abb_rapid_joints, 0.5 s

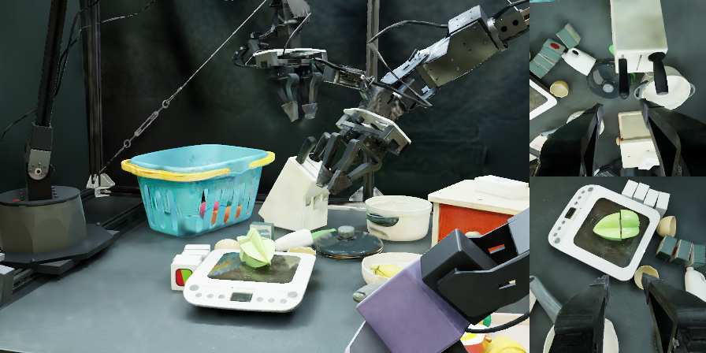R joints -16 9 18 53 41 -82, 18 18 140, -38 61 -70, 85 53 0, 31. L joints 37 12 -11 -8 85 -116, 226 99 214, -8 -14 -99, 89 -46 -1, 36. Camera -879 -115 334, 95 24 -20, 24 -97 0
T_ROB_R: MoveAbsJ [-16.2,8.7,18.4,53.4,40.8,-82.3], vmax, fine, tool0;
T_ROB_R: g_MoveTo 30.7;
T_ROB_L: MoveAbsJ [36.5,12.1,-11.1,-8.5,85.3,-116.1], vmax, fine, tool0;
T_ROB_L: g_MoveTo 35.7;

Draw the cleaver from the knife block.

T_ROB_R: g_MoveTo 30.1;
T_ROB_L: MoveAbsJ [41.8,10.7,-1.7,-18.8,74.9,-108.5], vmax, fine, tool0;
T_ROB_L: g_MoveTo 34.5;
